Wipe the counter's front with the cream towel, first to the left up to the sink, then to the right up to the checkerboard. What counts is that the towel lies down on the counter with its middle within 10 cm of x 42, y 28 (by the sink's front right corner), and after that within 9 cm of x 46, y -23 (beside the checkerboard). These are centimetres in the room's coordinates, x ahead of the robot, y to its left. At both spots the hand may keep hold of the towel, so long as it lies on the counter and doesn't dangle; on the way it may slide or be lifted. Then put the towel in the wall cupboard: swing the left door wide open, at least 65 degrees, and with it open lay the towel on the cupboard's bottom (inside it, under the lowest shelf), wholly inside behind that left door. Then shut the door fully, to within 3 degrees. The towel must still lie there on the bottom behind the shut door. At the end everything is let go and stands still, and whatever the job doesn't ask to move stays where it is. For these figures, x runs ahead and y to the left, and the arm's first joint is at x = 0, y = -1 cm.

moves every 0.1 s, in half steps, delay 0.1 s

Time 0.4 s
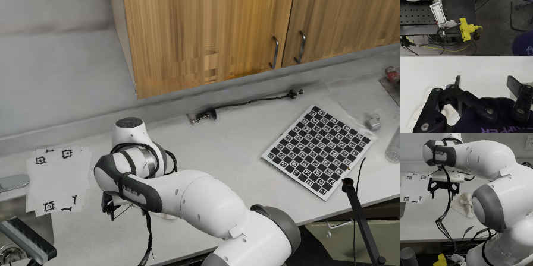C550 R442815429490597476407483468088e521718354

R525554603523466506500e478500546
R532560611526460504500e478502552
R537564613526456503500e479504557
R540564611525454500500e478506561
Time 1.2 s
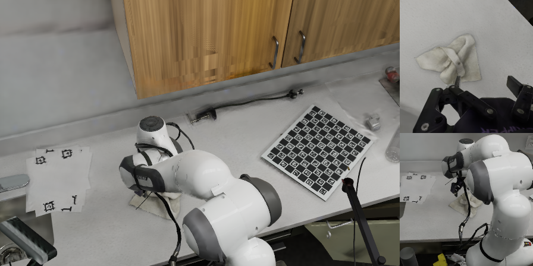C550 R457839472493600506445501417088e513720375

R527538554516468496500e491510537
R521526540511474497500e495508528
R514514524507486498500e498504514
R502504507e501502504
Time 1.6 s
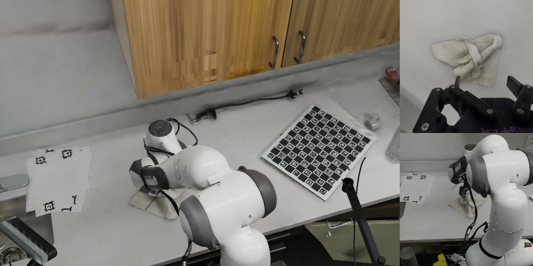C550 R462846482494599514464511407088e511722382

hold
hold
hold
hold
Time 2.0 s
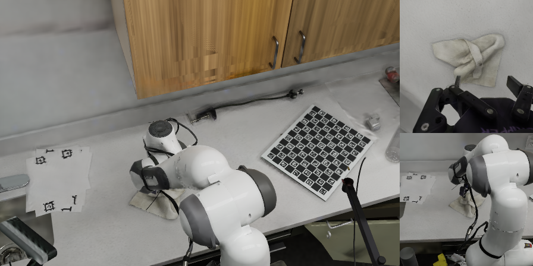C550 R462847483494599514465511407088e511722383

hold
R502516509494500499500
R502532515489502495500
R504564526481504493500
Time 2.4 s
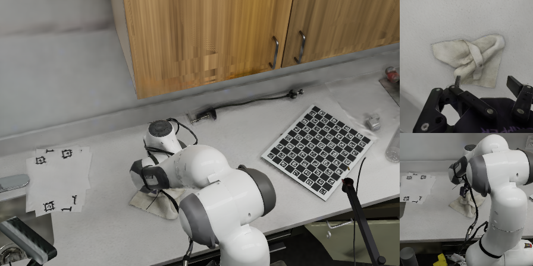C550 R463848483495599512464510407088e511723385

R502580532477504492500
R502586523485502494500
R498578514494500499500
R498558500500500500460
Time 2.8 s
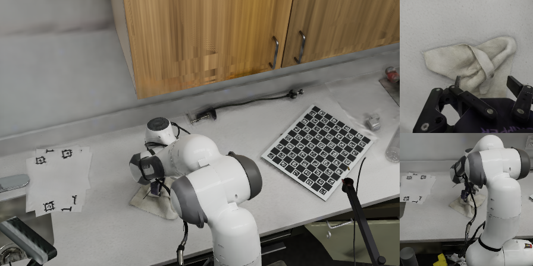C550 R463865488500600500463500407088e506731400

R498544500500500500460
R500520502500500498460
R500504502500500498460
R501500496498500500460
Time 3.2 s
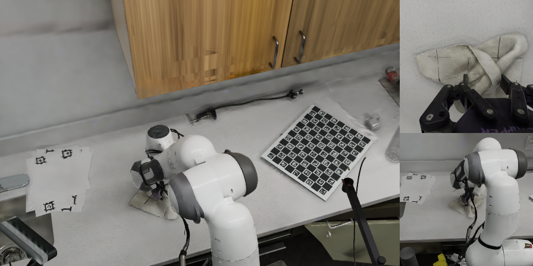C550 R463872488500600500463500407059e504734405

R502504499498500500460
R502504499500500500460
R502504499500500500460
R500504498500500500460
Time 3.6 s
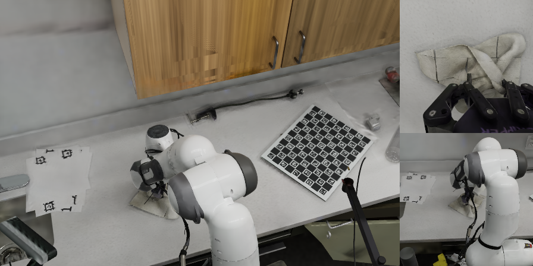C550 R463872488500600500462500407050e504734404

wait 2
R489502487500504500490
R478502474500508500490
R454502447498516500490
R436502428498522500490
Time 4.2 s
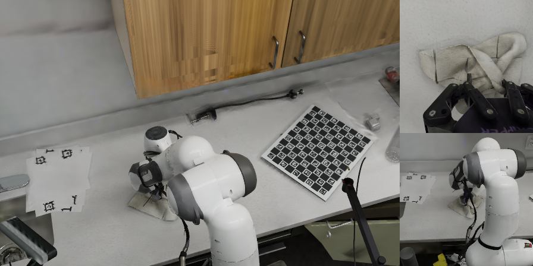C550 R461872485500600500458500409050e503733403

R422502416500524500490
R422500416501526502490
R424500417502528500490
R424500417500528500490
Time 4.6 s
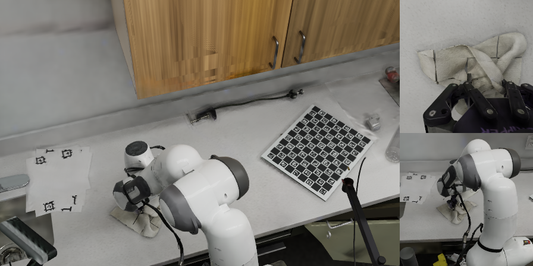C550 R446872469500600500442500419050e498731397

R422498418500526500490
R423496421500526500490
R425496421500528500490
R425496421502528500490
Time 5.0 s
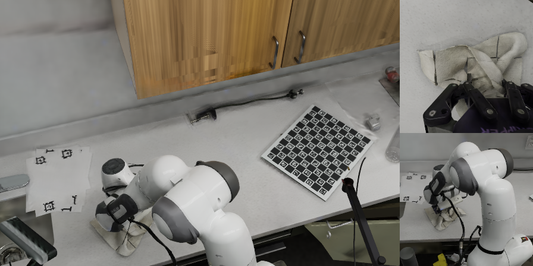C550 R430872452500600499427500432050e494730391

R430496425502526500490
R433494429502524500490
R450494452500516500490
R464496470500510500490
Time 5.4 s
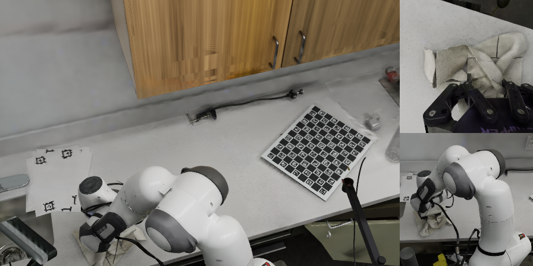C550 R416872436500600500416500446050e489730387

R485496492500506500490
R492496498
R496496501
R496496501
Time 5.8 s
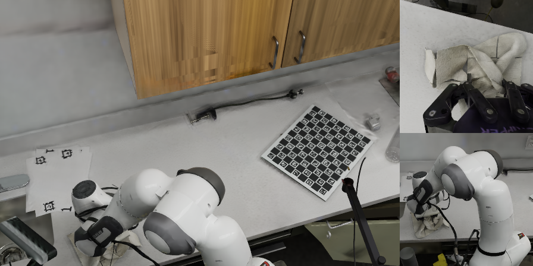C550 R413872434500600499414500449050e488730386

R496496501
R496496501
R498496501
hold
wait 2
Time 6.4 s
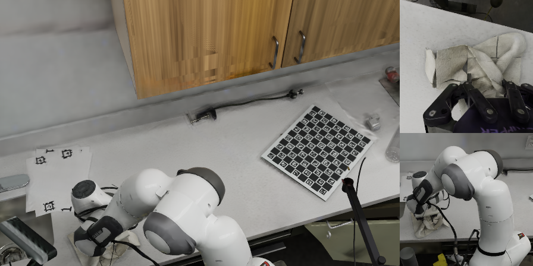C550 R413872434500600500414500449050e488730386

R519498507500502500490
R537500516500506500490
R575500529500510500490
R595500539500514500490
